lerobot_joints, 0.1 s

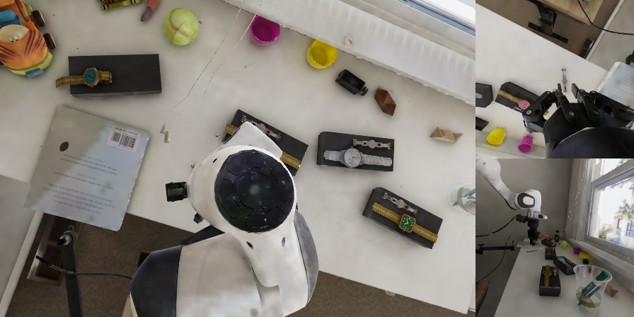R joints 24 -15 3 -140 -1 126 10, 404 201 59, 1 -1 -100, -30 95 -1, 33. Camera 388 282 709, 11 -19 -98, 19 -96 21
{"j1.pos": 24.2, "j2.pos": -15.3, "j3.pos": 2.6, "j4.pos": -139.9, "j5.pos": -0.5, "j6.pos": 126.2, "j7.pos": 10.2, "grip.pos": 37}

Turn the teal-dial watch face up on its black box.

{"j1.pos": 25.1, "j2.pos": -13.6, "j3.pos": 1.9, "j4.pos": -141.3, "j5.pos": 0.1, "j6.pos": 128.5, "j7.pos": 4.0, "grip.pos": 36}
